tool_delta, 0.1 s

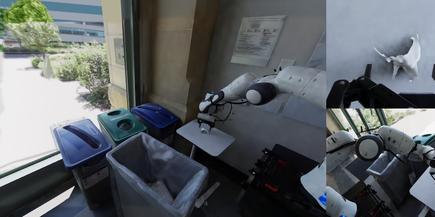R 419 668 988, 3 100 0, -84 3 54, 89. Camera 698, 3 44 90, 100 -6 0

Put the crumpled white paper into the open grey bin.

R496508506497501501460
